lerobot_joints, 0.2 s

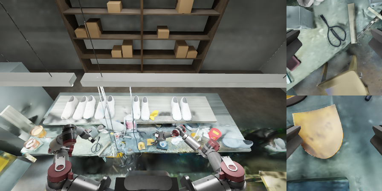R joints 148 -71 -141 -55 73 60 -42, 457 -83 45, 19 53 -83, 97 -24 7, 81. L joints 32 48 -66 -123 -71 129 -29, 370 454 301, 27 -2 -96, -64 -75 -17, 82. Camera -71 21 1292, 68 -1 -73, 0 -100 1
{"right_j1.pos": 147.8, "right_j2.pos": -70.8, "right_j3.pos": -141.3, "right_j4.pos": -55.0, "right_j5.pos": 72.5, "right_j6.pos": 59.9, "right_j7.pos": -42.1, "right_grip.pos": 98, "left_j1.pos": 31.7, "left_j2.pos": 48.0, "left_j3.pos": -65.5, "left_j4.pos": -122.6, "left_j5.pos": -71.5, "left_j6.pos": 129.0, "left_j7.pos": -28.9, "left_grip.pos": 99}

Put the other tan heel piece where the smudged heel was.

{"right_j1.pos": 150.3, "right_j2.pos": -73.0, "right_j3.pos": -142.4, "right_j4.pos": -48.9, "right_j5.pos": 77.9, "right_j6.pos": 64.1, "right_j7.pos": -49.4, "right_grip.pos": 100, "left_j1.pos": 31.7, "left_j2.pos": 48.0, "left_j3.pos": -65.5, "left_j4.pos": -122.6, "left_j5.pos": -71.5, "left_j6.pos": 129.0, "left_j7.pos": -28.9, "left_grip.pos": 99}
